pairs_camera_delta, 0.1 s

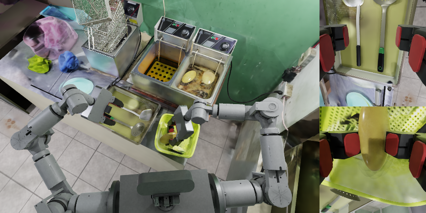R 74 204 1260, -27 49 83, 17 87 -46, 19. L -279 45 1168, 20 25 95, -44 89 -14, 106. Camera 1239, -2 -47 -88

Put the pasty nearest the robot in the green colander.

R: position x=+2 y=-4 z=-7 rotation rx=+0.1 ry=+0.0 rz=+0.1 grip=-19 | L: position x=+0 y=+0 z=+0 grip=+1
